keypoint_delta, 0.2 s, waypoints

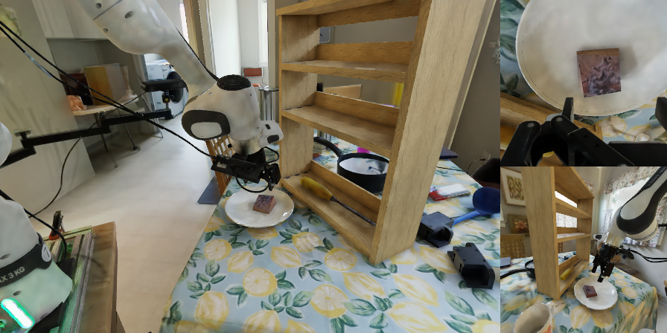R 6 389 674, 13 93 33, -87 -5 49, 77. Camera 490, -2 43 90, 100 5 0

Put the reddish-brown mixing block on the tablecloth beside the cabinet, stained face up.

R504511507502496501505505488
